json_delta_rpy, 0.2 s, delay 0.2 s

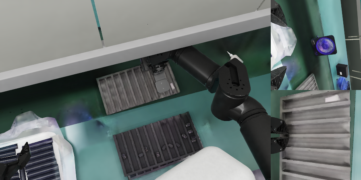R 589 -79 42, 24 2 -97, -5 100 0, 4. L 378 459 233, 77 -28 -57, -34 -94 0, 92. Camera 168 89 1128, 29 -8 -95, -26 -97 0

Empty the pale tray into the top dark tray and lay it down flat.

{"right": {"position": {"x": 0.4, "y": -0.5, "z": -4.0}, "grip": 0.00}}
